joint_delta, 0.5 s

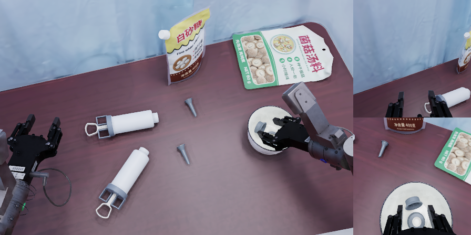R joints -23 34 1 -126 20 51 13, 383 -220 56, 64 30 -71, 42 -91 0, 45. L joints 25 42 -9 -124 -39 21 -8, 463 261 193, 89 -37 -26, -39 -92 0, 44. Camera 105 85 846, 42 -11 -90, -26 -97 0

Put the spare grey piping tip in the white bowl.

R492500540451520524507501 L500500500500500500500501
